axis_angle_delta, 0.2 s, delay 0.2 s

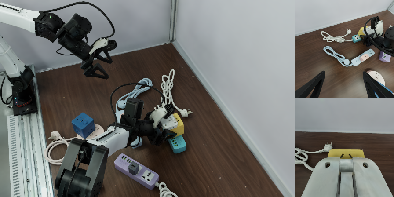R 489 -4 57, 89 2 -45, 3 -100 1, 60. L 331 228 208, 66 -30 -69, -40 -91 1, 87. Camera 185 -572 896, 24 64 -73, 94 -35 0

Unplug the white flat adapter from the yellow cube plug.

right position: -3.5 -1.5 0.2; rotation: -0.04 0.02 -1.00 12.4; gripper: 2.0
left gripper: 8.9
